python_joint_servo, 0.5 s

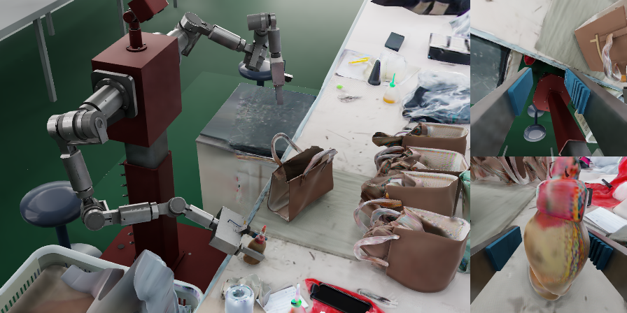R joints 106 -84 47 77 -31 -36 -126, 513 -225 57, 86 18 -47, 20 -98 1, 73. L joints -147 -65 131 -116 -64 123 -87, 400 325 293, 15 -8 -98, 35 -93 13, 41. Camera 885 -1471 1295, -29 77 -56, 94 35 0
right.servo_j([1.850, -1.465, 0.814, 1.351, -0.533, -0.632, -2.199])
right.gripper.move(0.073)
left.servo_j([-2.569, -1.133, 2.286, -2.025, -1.120, 2.146, -1.518])
left.gripper.move(0.041)

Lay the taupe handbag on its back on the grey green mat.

right.servo_j([1.803, -1.429, 0.804, 1.484, -0.507, -0.708, -2.236])
right.gripper.move(0.074)
